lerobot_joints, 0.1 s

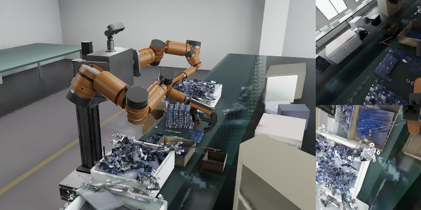R joints -28 56 45 -100 9 80 44, 582 -220 232, -22 -8 -97, -88 44 17, 39, tips -95 -77 146, -95 -114 151, -72 -132 148, -38 -90 41, -19 -109 34. L joints -154 -36 -34 110 42 59 112, 327 179 228, 57 -18 -80, -20 -98 7, 16, tips -100 79 144, -97 114 144, -54 104 135, -37 90 43, -18 109 35. Camera 855 -1678 901, -32 88 -34, 94 34 0
{"right_j1.pos": -28.4, "right_j2.pos": 56.4, "right_j3.pos": 44.5, "right_j4.pos": -100.4, "right_j5.pos": 9.4, "right_j6.pos": 79.7, "right_j7.pos": 43.9, "right_grip.pos": 26, "right_thumb_x.pos": -95.0, "right_thumb_y.pos": -76.8, "right_thumb_z.pos": 146.3, "right_index_x.pos": -95.3, "right_index_y.pos": -114.5, "right_index_z.pos": 151.1, "right_middle_x.pos": -71.9, "right_middle_y.pos": -132.0, "right_middle_z.pos": 147.8, "right_ring_x.pos": -37.7, "right_ring_y.pos": -90.4, "right_ring_z.pos": 41.3, "right_little_x.pos": -18.8, "right_little_y.pos": -108.9, "right_little_z.pos": 34.4, "left_j1.pos": -153.8, "left_j2.pos": -36.0, "left_j3.pos": -34.4, "left_j4.pos": 110.2, "left_j5.pos": 41.5, "left_j6.pos": 59.5, "left_j7.pos": 112.0, "left_grip.pos": 11, "left_thumb_x.pos": -100.1, "left_thumb_y.pos": 79.4, "left_thumb_z.pos": 144.0, "left_index_x.pos": -96.8, "left_index_y.pos": 114.4, "left_index_z.pos": 143.9, "left_middle_x.pos": -53.8, "left_middle_y.pos": 104.1, "left_middle_z.pos": 134.7, "left_ring_x.pos": -36.6, "left_ring_y.pos": 90.2, "left_ring_z.pos": 42.9, "left_little_x.pos": -18.4, "left_little_y.pos": 109.1, "left_little_z.pos": 34.7}

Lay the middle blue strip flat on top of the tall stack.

{"right_j1.pos": -28.4, "right_j2.pos": 56.4, "right_j3.pos": 44.5, "right_j4.pos": -100.4, "right_j5.pos": 9.4, "right_j6.pos": 79.7, "right_j7.pos": 43.9, "right_grip.pos": 25, "right_thumb_x.pos": -95.0, "right_thumb_y.pos": -77.1, "right_thumb_z.pos": 146.0, "right_index_x.pos": -95.1, "right_index_y.pos": -114.3, "right_index_z.pos": 151.2, "right_middle_x.pos": -71.9, "right_middle_y.pos": -132.1, "right_middle_z.pos": 147.9, "right_ring_x.pos": -37.7, "right_ring_y.pos": -90.4, "right_ring_z.pos": 41.4, "right_little_x.pos": -18.8, "right_little_y.pos": -108.9, "right_little_z.pos": 34.4, "left_j1.pos": -152.7, "left_j2.pos": -28.7, "left_j3.pos": -28.2, "left_j4.pos": 109.5, "left_j5.pos": 35.1, "left_j6.pos": 61.1, "left_j7.pos": 123.9, "left_grip.pos": 9, "left_thumb_x.pos": -100.0, "left_thumb_y.pos": 79.4, "left_thumb_z.pos": 144.0, "left_index_x.pos": -96.7, "left_index_y.pos": 114.3, "left_index_z.pos": 144.0, "left_middle_x.pos": -53.8, "left_middle_y.pos": 104.2, "left_middle_z.pos": 134.8, "left_ring_x.pos": -36.7, "left_ring_y.pos": 90.3, "left_ring_z.pos": 42.9, "left_little_x.pos": -18.2, "left_little_y.pos": 109.1, "left_little_z.pos": 35.5}
